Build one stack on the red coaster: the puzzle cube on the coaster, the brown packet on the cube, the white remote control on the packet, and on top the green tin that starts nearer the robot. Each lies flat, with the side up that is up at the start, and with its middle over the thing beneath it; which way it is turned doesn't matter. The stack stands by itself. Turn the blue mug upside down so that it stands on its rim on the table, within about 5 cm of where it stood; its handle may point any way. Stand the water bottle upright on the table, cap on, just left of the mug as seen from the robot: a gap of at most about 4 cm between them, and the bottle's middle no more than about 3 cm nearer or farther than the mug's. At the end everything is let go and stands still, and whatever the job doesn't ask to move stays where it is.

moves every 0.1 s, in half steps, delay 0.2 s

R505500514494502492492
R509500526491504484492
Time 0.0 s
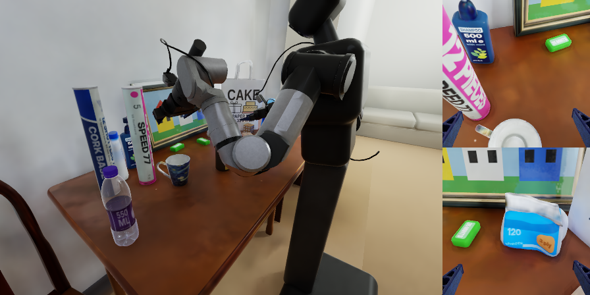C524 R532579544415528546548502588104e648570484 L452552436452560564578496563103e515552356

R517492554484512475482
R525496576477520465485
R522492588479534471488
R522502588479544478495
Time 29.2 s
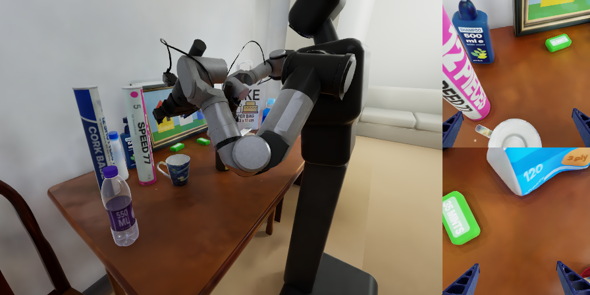C524 R494596533469582548589507545073e570508524 L452552436452560564578496563103e515552356

R417546521522448506500e494558482
R439550518520456507500e499560486
R463540510512472506500
R482528506510482503500
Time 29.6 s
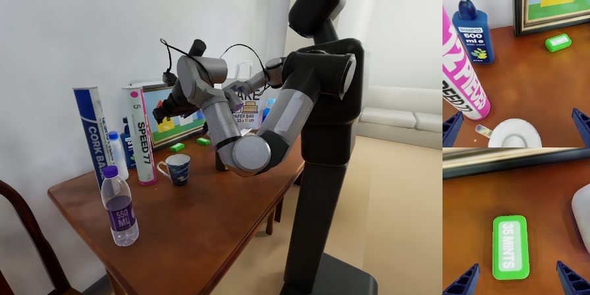C524 R475604537445572542563503577073e568517519 L452552436452560564578496563103e515552356

R491512504506492501500
R501506502
hold
hold
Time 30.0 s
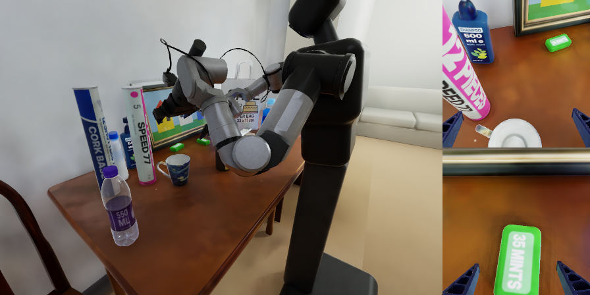C524 R472608537441570541557500582073e568522518 L452552436452560564578496563103e515552356

hold
R498504501
R497510502
R497514502
R498516504
R498516504
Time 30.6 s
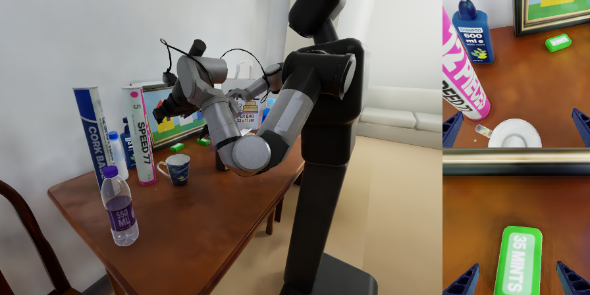C524 R472609538441570541557500582073e567523517 L452552436452560564578496563103e515552356

R498514504
R497514502
R497514502
R500514503
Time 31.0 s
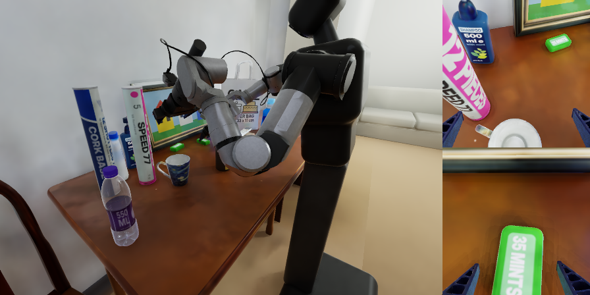C524 R471612538441570541557500582073e567525515 L452552436452560564578496563103e515552356

R498514504
R498516504
R498514504
R500508503
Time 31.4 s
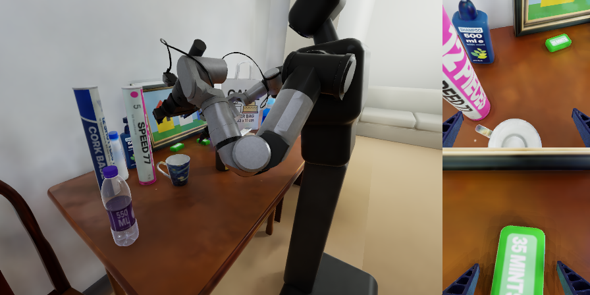C524 R470614539441570541557500582073e566527513 L452552436452560564578496563103e515552356

hold
hold
hold
hold
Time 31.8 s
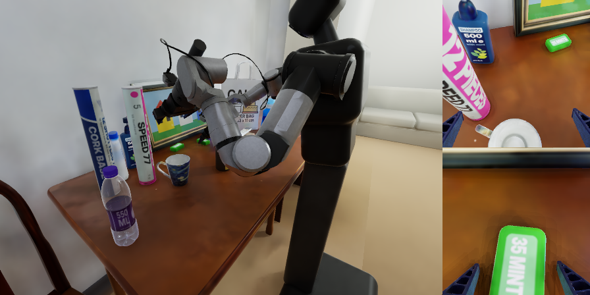C524 R470615539441570541557500582073e566528512 L452552436452560564578496563103e515552356

R500502500500500500460
R500502500500500500460
R500500500500500500460
R500500500500500500460
R500500500500500500460
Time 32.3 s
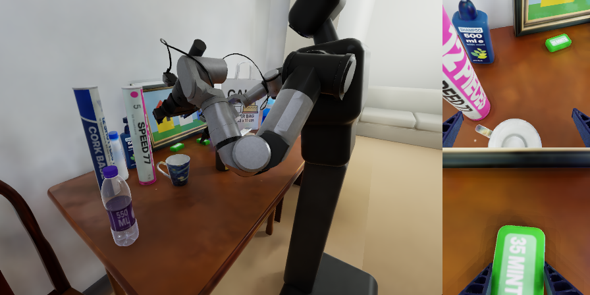C524 R470615539441570541557500582047e566528512 L452552436452560564578496563103e515552356

R500500500500500500460
R502488499
R502476499
R502446499
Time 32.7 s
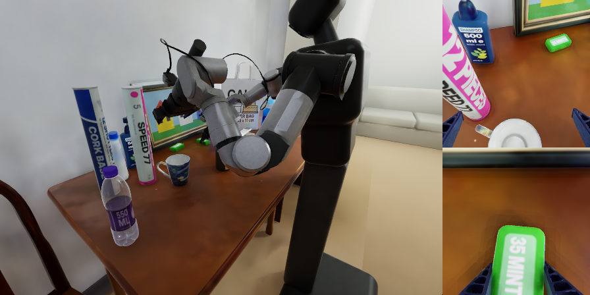C524 R471615539442570541557500582047e566526513 L452552436452560564578496563103e515552356

R503424498
R520418493
R537424486498496501490
R569440479498490501490e567456575
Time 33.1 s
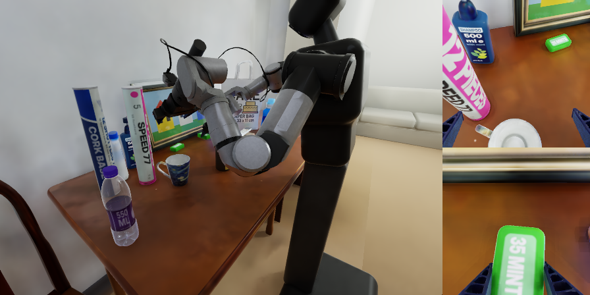C524 R473602540442570542558500581047e570518522 L452552436452560564578496563103e515552356

R593450474500488503490e585466579
R614466469497488500490
R614464466499486498490
R618464471500488500490
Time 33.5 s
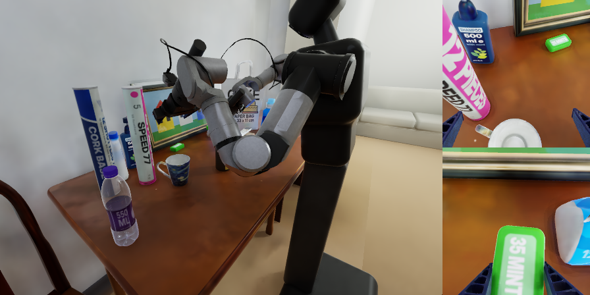C524 R492592537439570538553500585046e585509535 L452552436452560564578496563103e515552356

R619466473498488501490e604478541
R614474474499488498490e605486532
R607476474500488500490
R585498478498486501490
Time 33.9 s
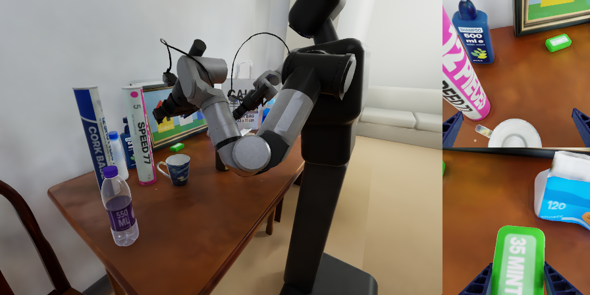C524 R516585533437570533546499589046e605503544 L452552436452560564578496563103e515552356

R569520482498486501490
R545526490500490500490
R527524493499494498490
R509510496
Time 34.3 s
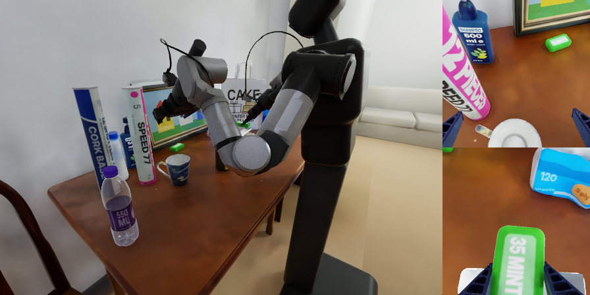C524 R531587529433569527538500593046e618502547 L452552436452560564578496563103e515552356

hold
hold
hold
hold
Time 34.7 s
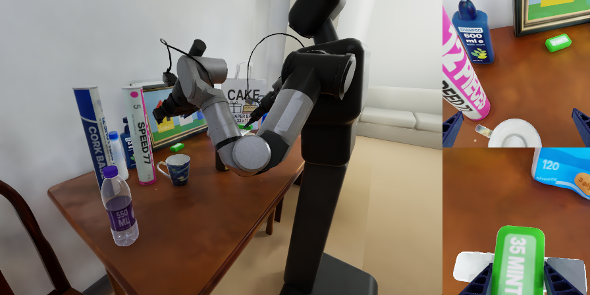C524 R532589529433570526537500593046e620503547 L452552436452560564578496563103e515552356

R497504502
R497510502
R498514501
R500514500
R500512503
R500510503
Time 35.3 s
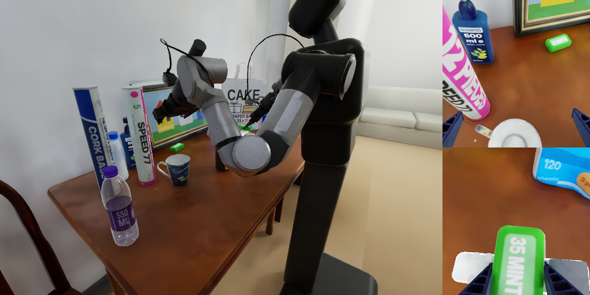C524 R531590529433569526536500593046e620504547 L452552436452560564578496563103e515552356

R501508502
R500506500
hold
hold
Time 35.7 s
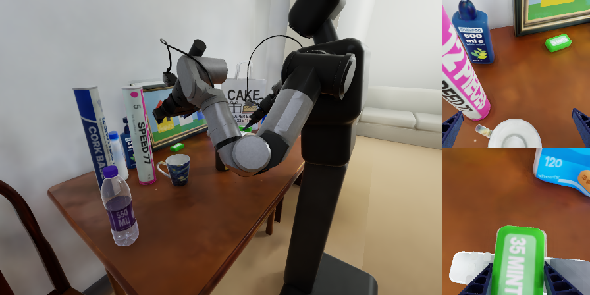C524 R531592529433569526536500593046e619505547 L452552436452560564578496563103e515552356

hold
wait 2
R501500502500500500521 L504518495503496500500
R501500502500500500521 L506534491506490501500
R503488500500500500518 L516570478508482504500
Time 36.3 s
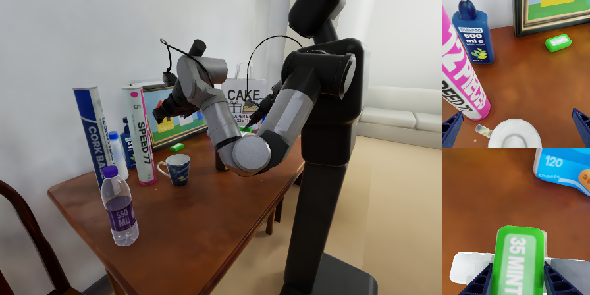C524 R531592529433570526536500593047e619505547 L452552436451559564578496563103e517553356

R502474499 L524596472513476508500
R499444496 L540614463511478509500
R499420496 L547614459511480512500
R496406495 L557612456511484515500
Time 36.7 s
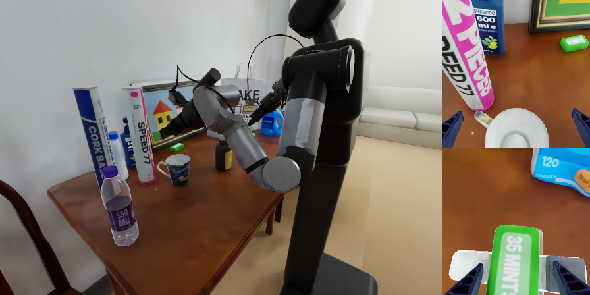C524 R533587529434571526537500593067e621501546 L456570430437550560567496574103e543564355

R496406495 L564610456509486516500
R495428496 L559606462505490514500e621450469
R493450498 L553600471504494512500e562446450
R496476495 L527588490503500508500
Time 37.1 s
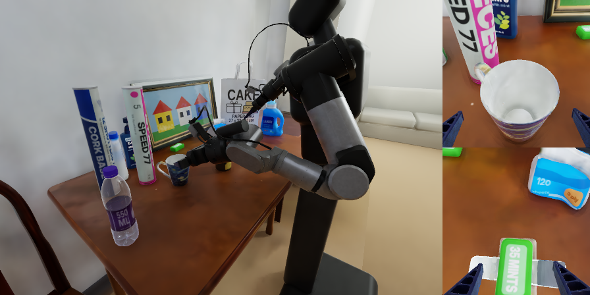C524 R533571529434570526537500593067e626492545 L466590422425536556559499580103e574565355

R496488495 L502578503
R499496496 L488548511
R498496497 L488528514
R498496497 L491512509
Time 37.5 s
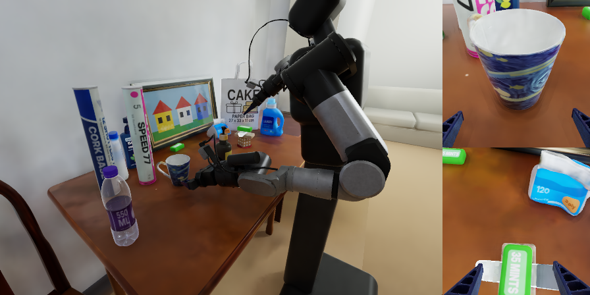C524 R533568529433570526537500593067e627490545 L468605421424533556559499581103e578561350

R498496497 L497504502
R499498498
R499498498
hold
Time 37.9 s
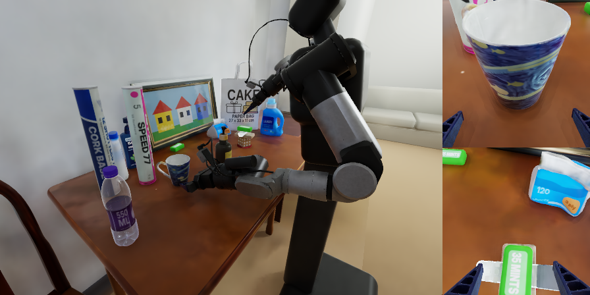C524 R532568529433570526536500593067e627490545 L467607422424533556559500581103e575563352

L495506506501500504500
L488512511
L475522520504500505500
L463524527505500506500
L461524531504500505500
L461518531504500505500
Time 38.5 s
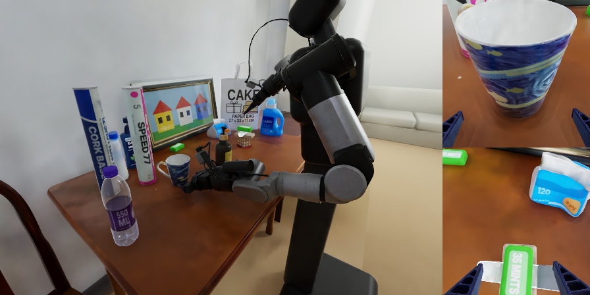C524 R532568529433570526536500593067e627490545 L462610426423529557559500581103e571565354

L466512528
L471508521
L481502514
L489502508
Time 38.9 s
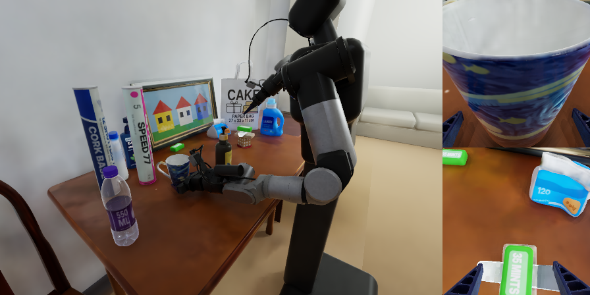C524 R532568529433570526536500593067e627490545 L455613431422526557559500581103e564569358

L494502502
hold
hold
hold
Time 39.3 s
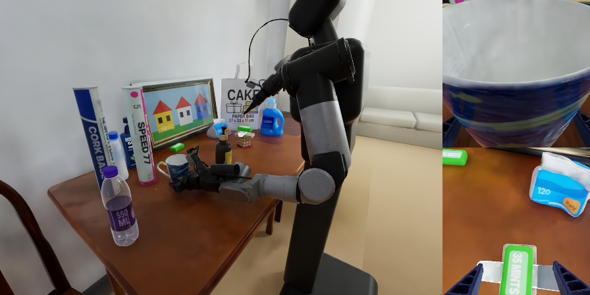C524 R532568529433570526536500593067e627490545 L454613432422526557559500581103e562570359

L500502500500500500460
L500500500500500500460
L500500500500500500460
L500500500500500500460
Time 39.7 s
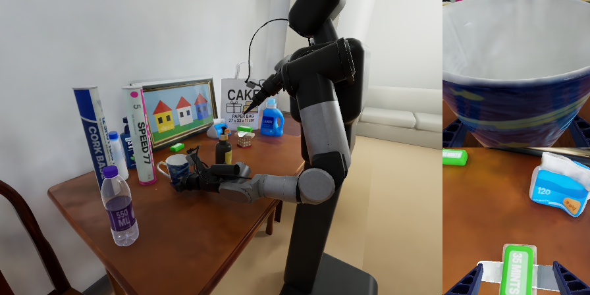C524 R532568529433570526536500593067e627490545 L454613432422526557559500581072e562570359

L500498500500500500460
L500498500500500500460
L505490496
L510480493
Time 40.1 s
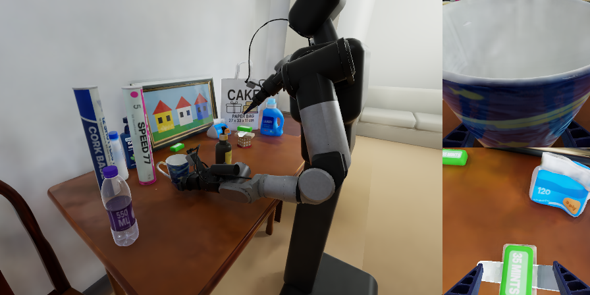C524 R532568529433570526536500593067e627490545 L454613432422526557559500581072e562569359

L513460491510500493490
L516444491517498485490
L507436500533496471490
L503434510550494453490
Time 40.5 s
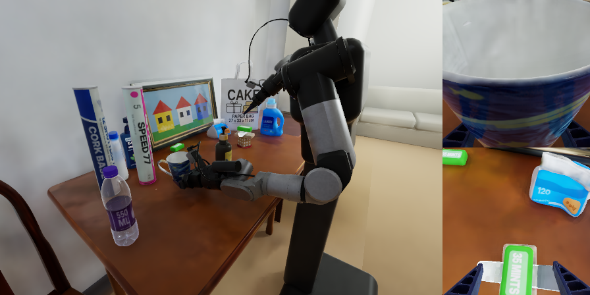C524 R532568529433570526536500593067e627490545 L456608431423527558559494581072e564569357

L495434514556494447490
L491432519560494446490
L491442514559492442490e462494486
L493452510557490439490e464496492
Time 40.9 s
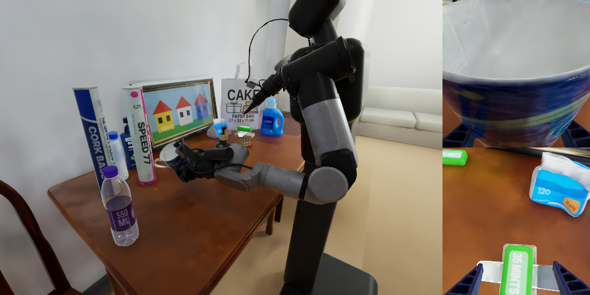C524 R532568529433570526536500593067e627490545 L457594434433531567540439568072e562567355

L495466506551490438490
L497480502549488435490
L496486498548486433490
L497486500548488430490
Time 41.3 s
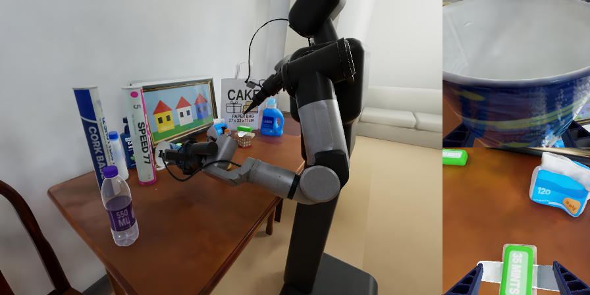C524 R532568529433570526536500593067e627490545 L457588435442533575496407537072e555567354

L494490502547488431490
L489492505544486431490
L485500516541486431490
L478504524538486430490
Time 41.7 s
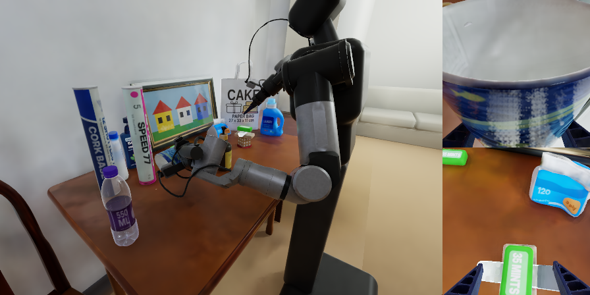C524 R532568529433570526536500593067e627490545 L456586436451533581451413506072e550568356

L472510530534486428490
L470512534533488429490
L472510536532488432490
L472512533532488435490
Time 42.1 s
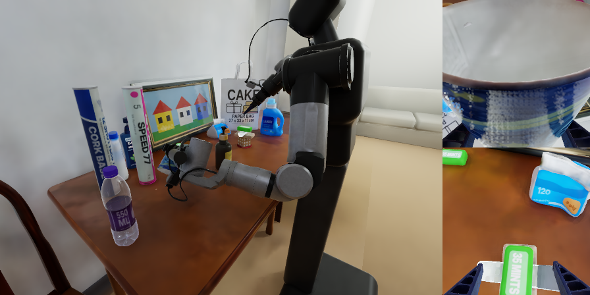C524 R532568529433570526536500593067e627490545 L451588442461534586412460476072e541568360

L480508524523492453490
L486506515513496471490
L493500508506498488490
L498498504
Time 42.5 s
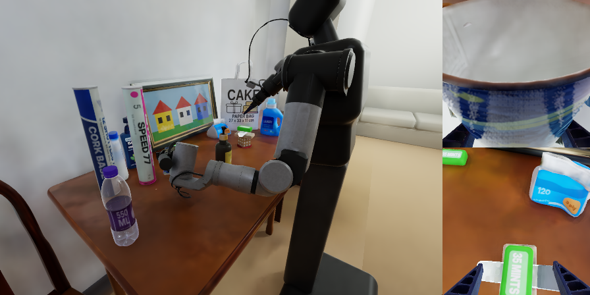C524 R532568529433570526536500593067e627490545 L447590446468532589406498466072e534568365

hold
hold
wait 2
L501506502502500499507
L503516500
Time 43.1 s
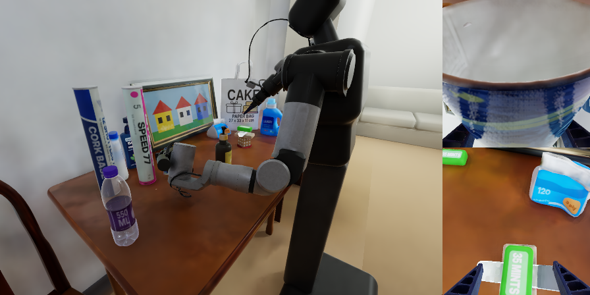C524 R532568529433570526536500593067e627490545 L447590447468532589406499466072e533568365

L502520499
L500514500
L505508489
L510502476
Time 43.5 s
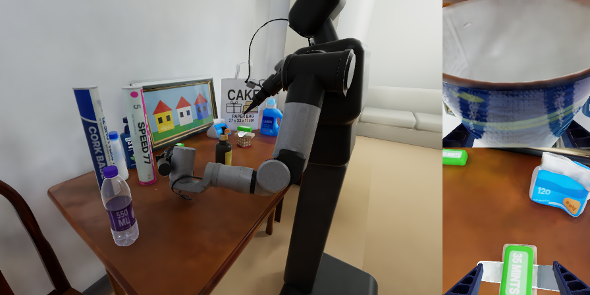C524 R532568529433570526536500593067e627490545 L447593447467531589406500466072e533568365

L511504467497500500500
L511504467
L510504466493500498500
L510508466489500495500
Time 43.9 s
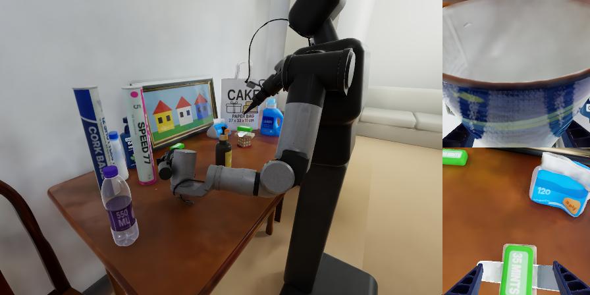C524 R532568529433570526536500593067e627490545 L449594443468532589406500466072e535568364

L506506478492500499500
L506508481492500499500
L506512478490500497500
L508512477490500497500
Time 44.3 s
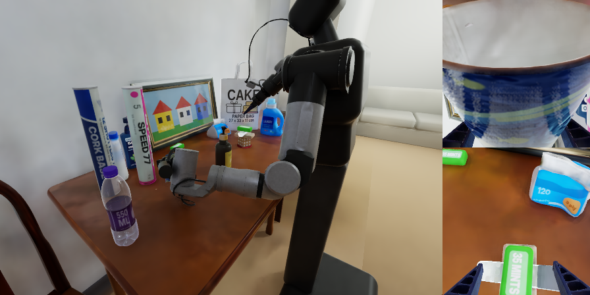C524 R532568529433570526536500593067e627490545 L450594438468537587406500466072e536567360

L505512484493500498500
L507512485493502498500
L505512484492500496500
L505512484492500496500
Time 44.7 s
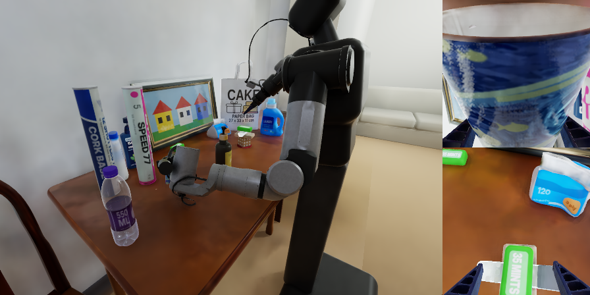C524 R532568529433570526536500593067e627490545 L451594435469540586406499466072e537566357

L507512485493500498500
L507514485493500498500
L507514485493500498500
L503512488
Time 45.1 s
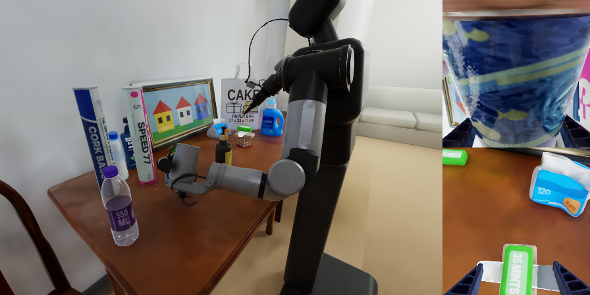C524 R532568529433570526536500593067e627490545 L452594433469543585406499466072e537565356

L503512490
L502510493
L502508493
L500500500500500500500
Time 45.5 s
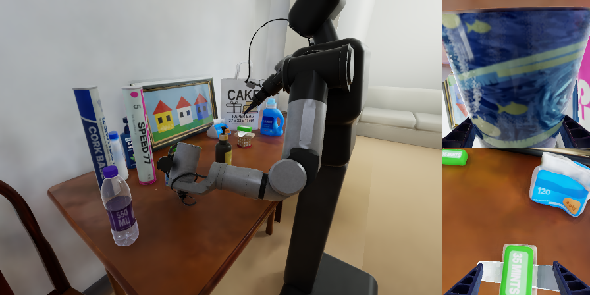C524 R532568529433570526536500593067e627490545 L452595433469544584406499466072e537565355

hold
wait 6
L505504489
L507506480499500498500
L508508474
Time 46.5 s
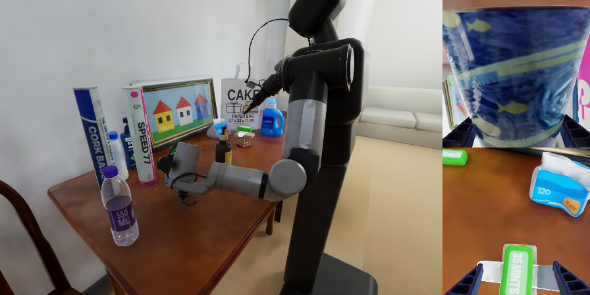C524 R532568529433570526536500593067e627490545 L452595432469544584406499466072e538565355

L508510474
L508510474
L508510477496500498500
L507508482
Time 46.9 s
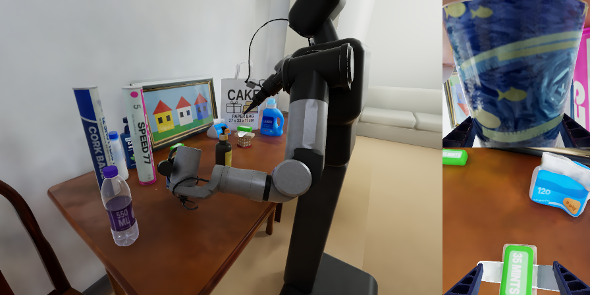C524 R532568529433570526536500593067e627490545 L454595428470544584406500466072e539564353

L505504489
L504504492
L505504489
L503504488
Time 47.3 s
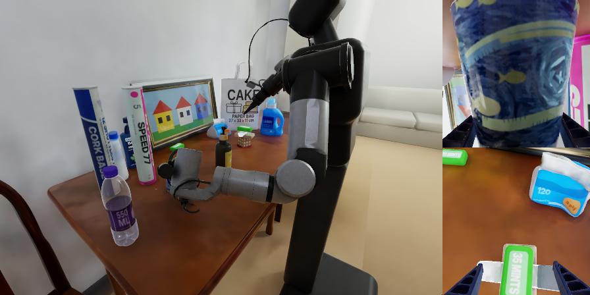C524 R532568529433570526536500593067e627490545 L454596425470545584406500466072e540564352

L503504488
L505504489
L504502492
L502502496
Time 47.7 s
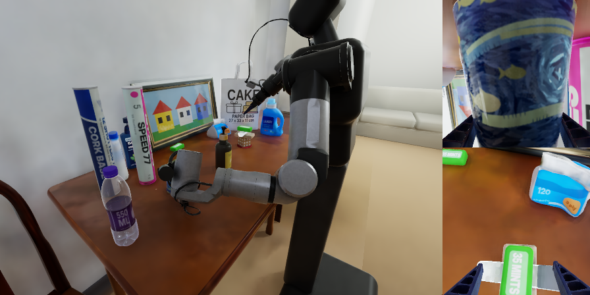C524 R532568529433570526536500593067e627490545 L455597423470545584406500466072e541564351

hold
hold
L500500500
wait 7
L497500510
L494500519
L490500524
